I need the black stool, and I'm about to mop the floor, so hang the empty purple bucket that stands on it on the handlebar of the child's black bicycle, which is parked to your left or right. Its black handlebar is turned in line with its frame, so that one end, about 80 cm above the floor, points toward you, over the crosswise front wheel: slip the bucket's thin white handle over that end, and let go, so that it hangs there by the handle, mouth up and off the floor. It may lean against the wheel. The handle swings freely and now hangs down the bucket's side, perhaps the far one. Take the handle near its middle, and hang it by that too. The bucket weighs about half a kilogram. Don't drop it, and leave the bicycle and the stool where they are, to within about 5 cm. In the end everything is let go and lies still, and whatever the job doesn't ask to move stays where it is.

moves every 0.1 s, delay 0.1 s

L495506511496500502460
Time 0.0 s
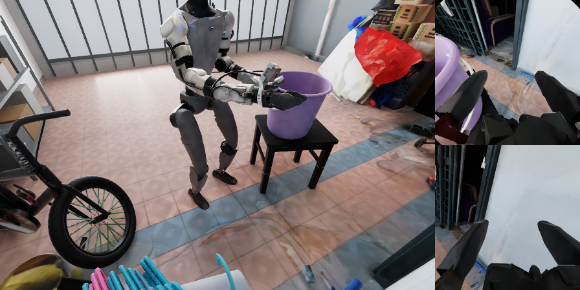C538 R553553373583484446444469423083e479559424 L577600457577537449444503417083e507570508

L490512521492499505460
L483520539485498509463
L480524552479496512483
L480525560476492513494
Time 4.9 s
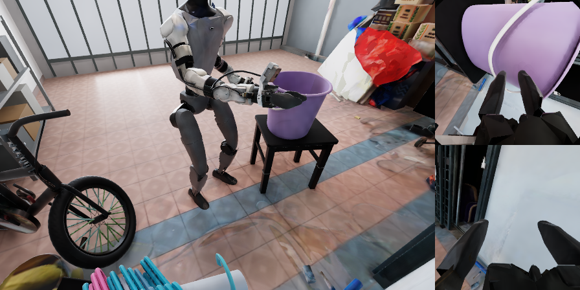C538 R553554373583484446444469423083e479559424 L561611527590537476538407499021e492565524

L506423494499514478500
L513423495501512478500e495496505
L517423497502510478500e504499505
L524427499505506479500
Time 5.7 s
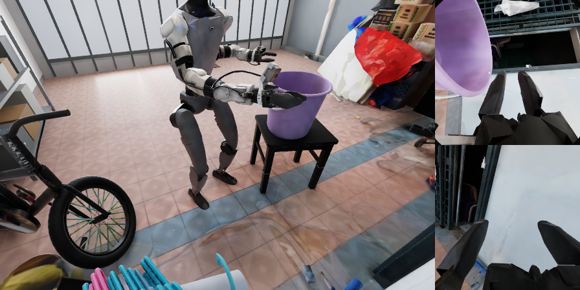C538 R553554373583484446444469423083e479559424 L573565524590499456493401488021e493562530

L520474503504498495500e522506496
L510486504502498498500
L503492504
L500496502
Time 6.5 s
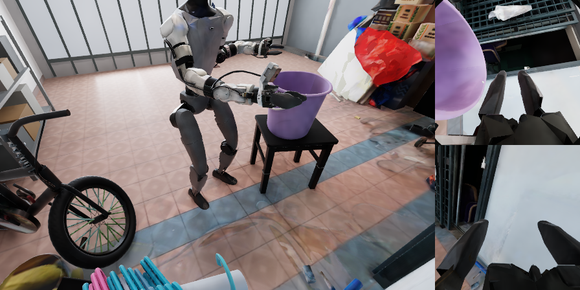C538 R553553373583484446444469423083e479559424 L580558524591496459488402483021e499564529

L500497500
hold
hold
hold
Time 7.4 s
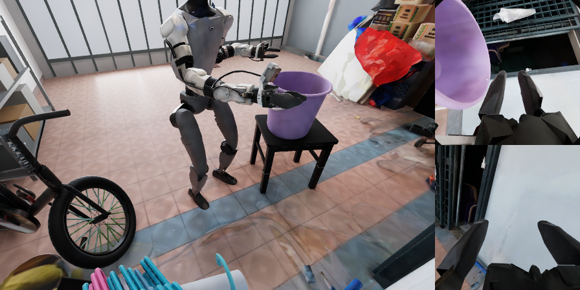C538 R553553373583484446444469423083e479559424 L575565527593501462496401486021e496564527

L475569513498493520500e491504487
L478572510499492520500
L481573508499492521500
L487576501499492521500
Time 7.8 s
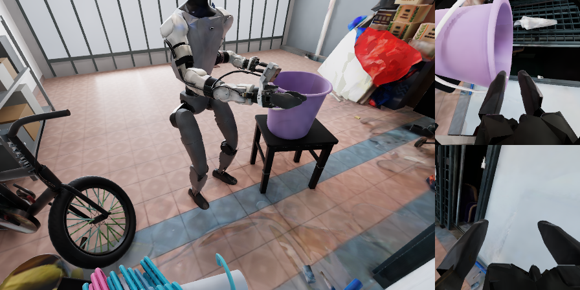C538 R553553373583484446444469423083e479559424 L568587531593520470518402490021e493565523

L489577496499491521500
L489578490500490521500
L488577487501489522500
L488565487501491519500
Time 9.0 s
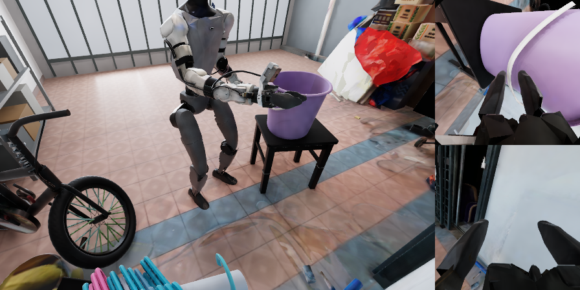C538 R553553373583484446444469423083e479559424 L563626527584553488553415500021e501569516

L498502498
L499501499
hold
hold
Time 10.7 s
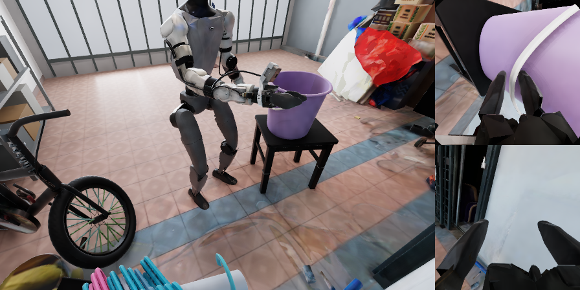C538 R553553373583484446444469423083e479559424 L570632526583555494556417499021e513568517

hold
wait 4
L499497500499500499493
L499494500498500498493
L496485499496504495500
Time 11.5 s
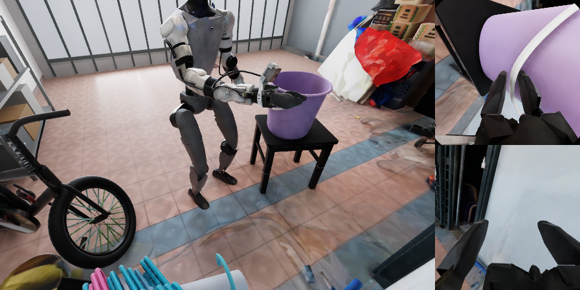C538 R553553373583484446444469423083e479559424 L570631526583555493555417499016e512568517

L492478499494507493500
L487464498491511488500
L486452497490513485500
L487438496489515482500
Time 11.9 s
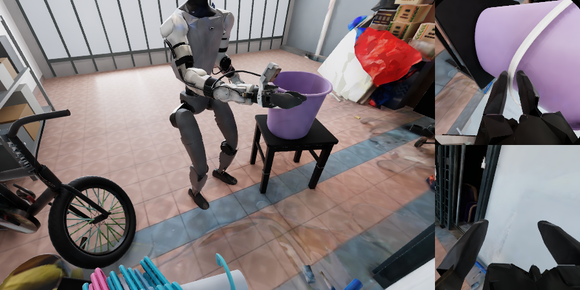C538 R553553373583484446444469423083e479559424 L565624526585549482549413499014e504568519

L490428495489516480500
L497421494491515478500
L501418496492513478500
L508419498495509477500
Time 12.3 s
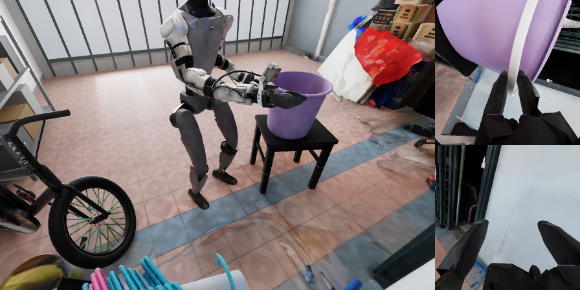C538 R553553373583484446444469423083e479559424 L562602525588528462531405500014e494566523

L512420500497506477500
L521423502501502476500
L526425504503499476500
L532432503504497478500
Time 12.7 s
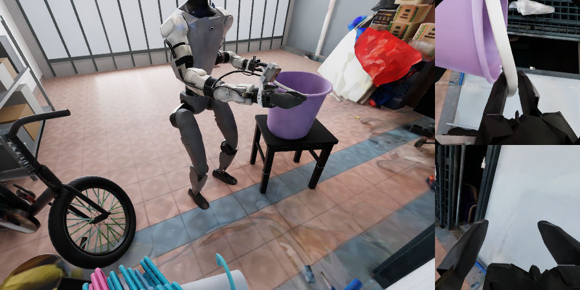C538 R553553373583484446444469423083e479559424 L567578524589506455506400500014e494565525

L535437504504495481500
L538446504504494486486e535504496
L540452504504494489486e540502496
L542460505501495495493
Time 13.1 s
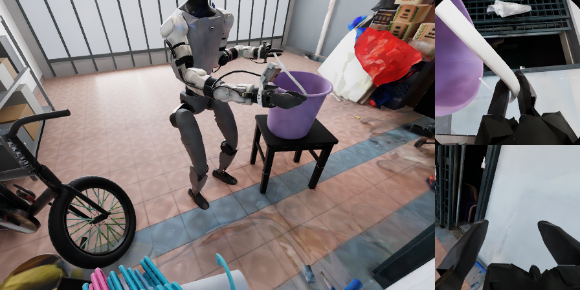C538 R553553373583484446444469423083e479559424 L581559522590491456487401495009e504566524

L545464507499496498492
L549471506495497504492
L551477502494499507492
L551485500494500511492
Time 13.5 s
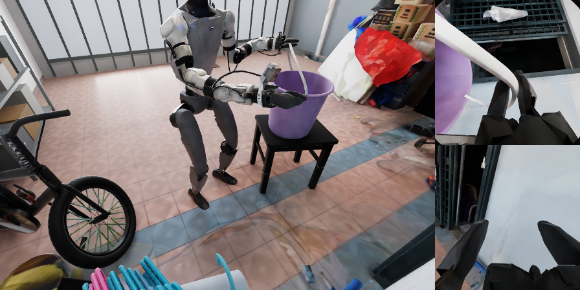C538 R553553373583484446444469423083e479559424 L599548523591491460488401496008e521563523

L550490498496501514493
L534490498498500509494e533474497
L517487498498500504494e522484492
L504478500
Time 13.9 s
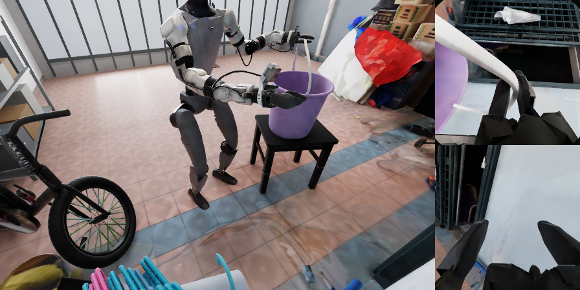C538 R553553373583484446444469423083e479559424 L614546522592504460504400500007e535554524

L501467502499500497494
L500468503499500495494
L499468502498500491494e508493496
L499473502497500491494e506495496
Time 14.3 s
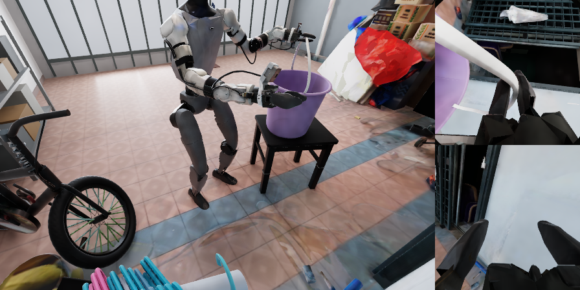C538 R553553373583484446444469423083e479559424 L615544522591510460510401499007e538552521

L500477501498500492494
L500482501499500493494
L500481501499500493494
L500482500498500493494
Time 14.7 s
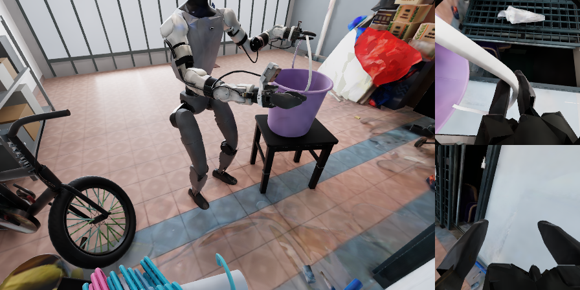C538 R553553373583484446444469423083e479559424 L615542522591507460508400500007e539552521

L499487500499500495494
L499492500499500497494
L500496500
hold
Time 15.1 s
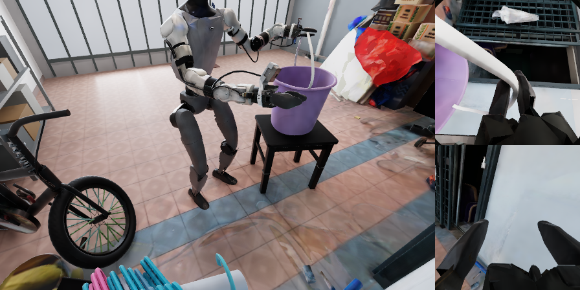C538 R553553373583484446444469423083e479559424 L615538522592502460503400500007e539551521

hold
hold
hold
hold
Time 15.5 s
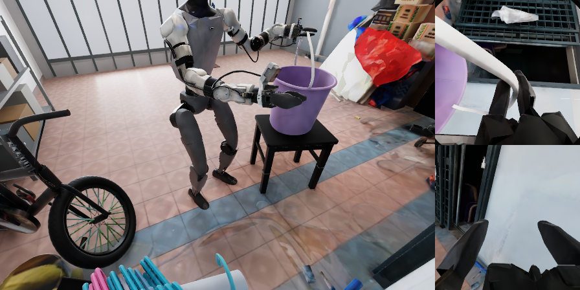C538 R553553373583484446444469423083e479559424 L615538522592502460502400501007e539551521

hold
hold
hold
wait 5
R499498510495500502462 L500500496500501500494
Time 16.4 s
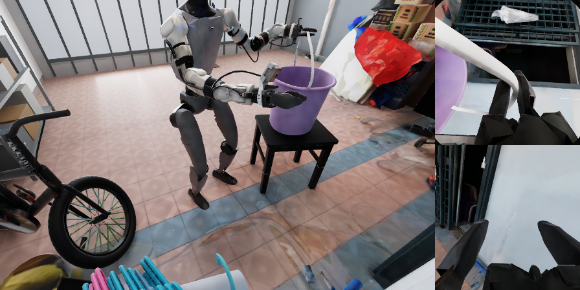C538 R553553373583484446444469423083e479559424 L615538522592502460502400501007e540551520

R498497521491499504462 L500500492
R496493539482498508475 L501501485500503500494
R495489551477498510493 L501502479500505501494
R496486558473498511500 L502503471500507501494e509497479
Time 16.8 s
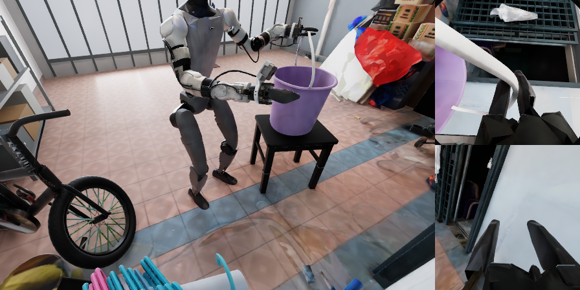C538 R552554381585483449448456427046e474563427 L615537520591501459501400501007e540551518

R497485560472498511500 L502503467500507501494e510496475
R501486558471498512500 L502506460501508501494
R504487556472498512500 L502509458503509502494
R510489553472498512500 L500508448503511502494
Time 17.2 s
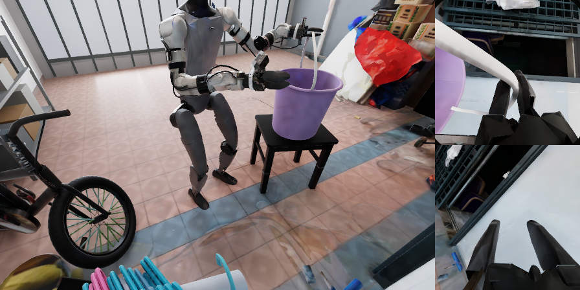C538 R551549401589480459458428445045e468567432 L616537508587499451501400503007e543550511

R513492550473499512500 L498503441502513501494
R514495543476500511500 L493503433501515501494
R513495537479500510500 L490502430502516501494
R510497527484500508500 L485503428502516501494e497498464
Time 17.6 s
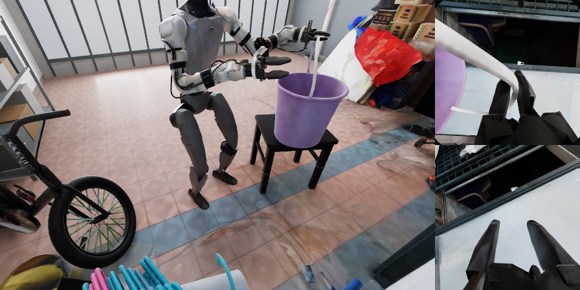C538 R555545418593480468470410469045e471567433 L616538489579500439502400502007e544551503

R507498520488500506500 L481502427502516500494e494498464
R503500510493501503500 L476503428502516500494
R501501503497501502500 L473504430502516500494
L467502430501517500494
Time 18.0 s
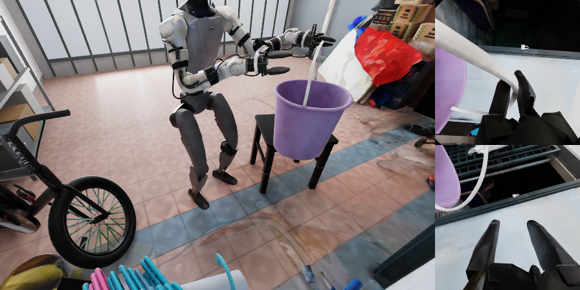C538 R558544425594482471476405481045e474566433 L610539466567501426503400501007e541551492

R499501498 L463500430501517499494
R499501498 L461500436501516499494
R499500498 L461500442501515498494
L462499449500514498494
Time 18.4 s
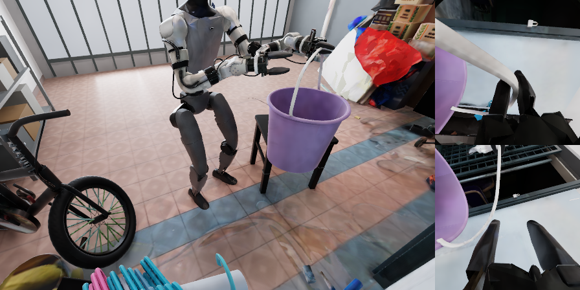C538 R558544425594482471476405482045e474566433 L599541445554502416504400500007e536552483

L461498453500514498494
L464497458500513498494
L465497462500512498494
L470497467500510498494
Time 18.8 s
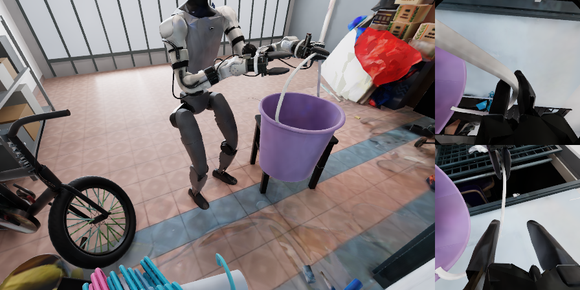C538 R558545425594482471476405482045e474566433 L589542433543502410504400500007e531553478

L472496470500509499494
L477496475500508499494
L480496478500507499494
L484495483500506498494
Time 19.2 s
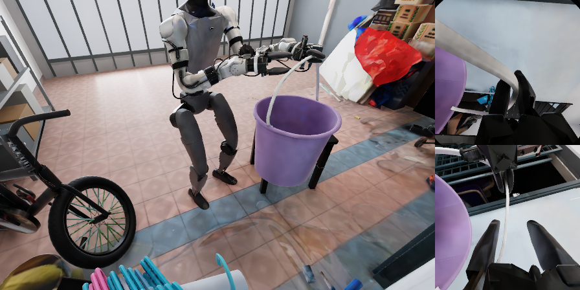C538 R558545425594482471476405482045e474566433 L584543427538502407504400499007e528553476

L486495485499505499494
L488494487499504499494
L489495488499504499494
L489495489499504499494
